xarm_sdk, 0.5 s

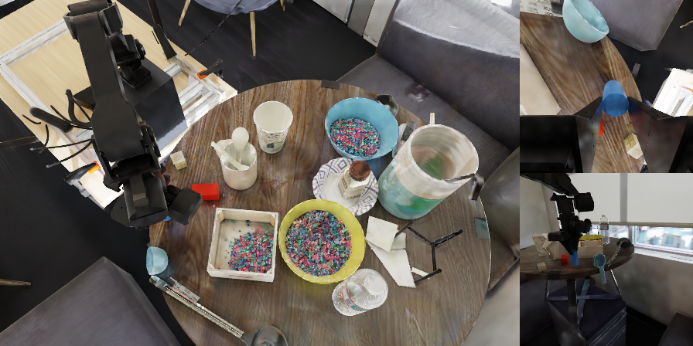R 379 -216 78, 1 -5 -100, -96 -27 0, 25. Camera 703 -281 744, -30 34 -89, 75 66 1
arm.set_servo_cartesian([379.0, -215.8, 77.8, 179.9, -2.7, -74.2])
arm.set_gripper_position(243)

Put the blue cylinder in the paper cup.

arm.set_servo_cartesian([383.8, -206.7, 92.4, 180.4, -3.6, -72.2])
arm.set_gripper_position(0)
